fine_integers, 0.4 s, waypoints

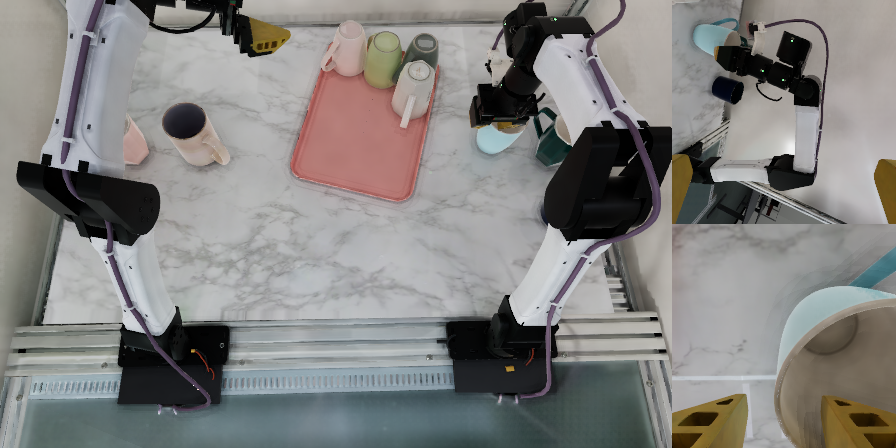R 407 -308 100, 6 0 -100, 0 -100 0, 37. L 429 58 378, 11 -94 -31, 25 -28 93, 93. Camera -34 7 810, 32 -1 -95, -2 -100 0
40737,-30834,9992,31392,11,980,3724,42913,5791,37802,18643,3182,-656,9257

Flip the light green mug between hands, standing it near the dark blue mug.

47836,-26449,16602,32027,3470,4865,5274,42891,5796,37842,18641,3176,-648,9272
